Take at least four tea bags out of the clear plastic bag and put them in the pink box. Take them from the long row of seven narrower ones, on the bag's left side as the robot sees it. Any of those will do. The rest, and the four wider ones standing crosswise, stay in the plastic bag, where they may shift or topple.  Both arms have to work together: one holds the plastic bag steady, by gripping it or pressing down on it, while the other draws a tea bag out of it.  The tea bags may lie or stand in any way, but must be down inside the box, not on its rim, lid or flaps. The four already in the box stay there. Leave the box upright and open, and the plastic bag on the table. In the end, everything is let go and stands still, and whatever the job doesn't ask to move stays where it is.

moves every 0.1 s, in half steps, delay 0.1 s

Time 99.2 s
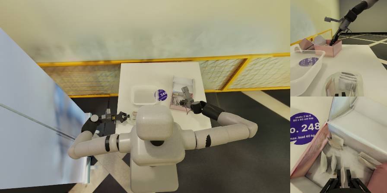C563 R573809399481581555594500533012e637718313 L464807363597517519520500402007e396746288

R466416502502486496500 L500506496
R434410500499470490500 L500506496
R405414499499464490500 L498506496
R395420500501464490500 L498506496
R391424497501462490500 L500506496
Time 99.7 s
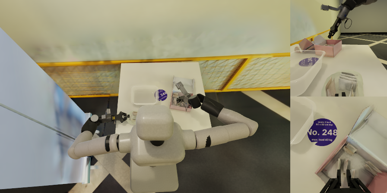C563 R558789397476585547584494554011e635717317 L464807363597517519520500402007e396746288

R391424499501462490500 L500506496
R432452502501478494500 L498506496
R472478505502492500500 L498506496
L500506496
L500506496
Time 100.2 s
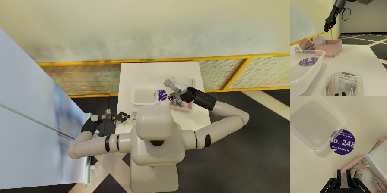C563 R544780397472586543574491567011e631719328 L464807363597517519520500402007e396746288

L498506496
L498506496
L500506496
L500506496
R494506499500498500500e496504504 L498506496
R469524494502490496500e486514522 L498506496
R433546482501480494500e469530546 L500506496
R399566466503470494500e451544562 L500506496
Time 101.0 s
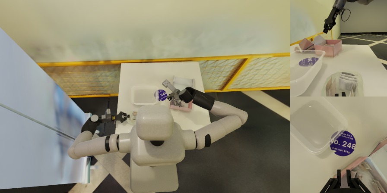C563 R540782397472586543570488570011e628721331 L464807363597517519520500402007e396746288

R373576449505462493500e434554570 L498506496
R349578429505456493500e416562574 L498506496
R332570411510454497500e400568570 L500506496
R329558395512452501500e392568557 L500506496
R331544383512452503500e390566543 L498506496
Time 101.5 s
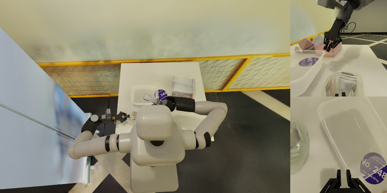C563 R506798384463583541542476588011e610735347 L464807363597517519520500402006e396746288

R345528381515456506500e393558531 L498506496
R368514387513462509500e408546519 L500506496
R400506407509470507500e427534511 L500506496
R439500441505482505500e454520503 L498506496
R476502471500492502500e482508500 L498506496
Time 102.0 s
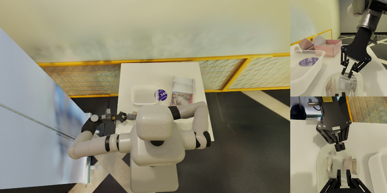C563 R473803359446576536513465593011e588746354 L464807363597517519520500402006e396746288

R495502491 L500506496
R498502496 L500506496
L498506496
L498506496
L500506496
L500506496
L498506496
L498506496
L500506496
L500506496
R494504501 L498506496
R490506503 L498506496
R490508503 L500506496
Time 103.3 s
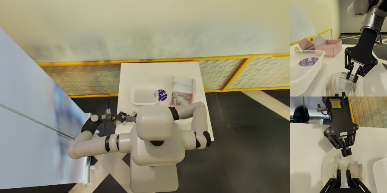C563 R472803358445576535512466593011e585747354 L464807363597517519520500402006e396746288

R492508503e488486514 L500506496
R494510501e488482516 L498506496
R497504506 L498506496
R500506504 L500506496
R500508502 L500506496
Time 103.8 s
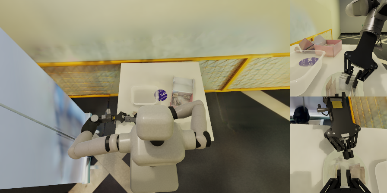C563 R470806358445576535512466593011e583745356 L464807363597517519520500402006e396746288

R498510502 L498506496
R500506502e495488509 L498506496
R500506502490500501500e501480512 L498506496
R499506506482500502500 L498506496
R501506508478502503500 L498506496
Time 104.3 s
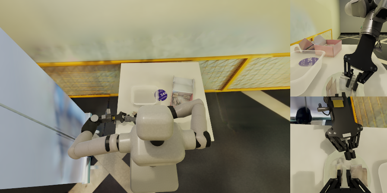C563 R469808358444578529512473595011e583743357 L464807363597517519519500402006e396746288

R501502508486502502500 L498506496
R501502508486500502500 L498506496
R499504506482500502500 L498506496
R499506510480502502500 L498506496
R499502510488502501500 L498506496
